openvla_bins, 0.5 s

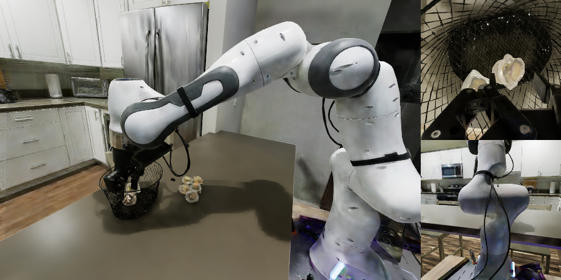R -265 165 549, -18 91 37, -34 30 -89, 53. Camera 408, 7 -94 -34

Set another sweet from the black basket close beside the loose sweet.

128 139 131 128 128 127 149
